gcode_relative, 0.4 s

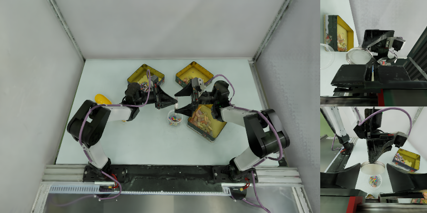R 285 -38 206, 0 100 -1, 100 0 -1, 87. L 287 -23 219, 19 -98 -1, 1 -1 100, 1. Camera -179 13 951, 51 3 -86, 2 -100 -3

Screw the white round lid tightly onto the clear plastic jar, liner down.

T1 G91 G1 X-0.3 Y0.4 Z0.0 A0.4 B0.2 C0.3 S87.5
T2 G91 G1 X1.0 Y-0.7 Z0.2 A0.0 B0.0 C-0.2 S0.0
